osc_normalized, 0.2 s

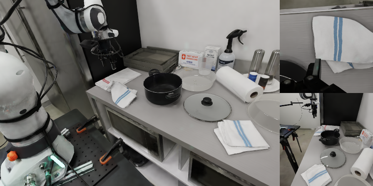R 442 271 251, -2 -3 -100, -3 100 -3, 84. Camera 48 -474 605, 51 65 -56, 72 -68 -13

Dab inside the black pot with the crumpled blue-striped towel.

[0.011, 0.143, -0.089, 0.000, 0.000, 0.000, -1.00]
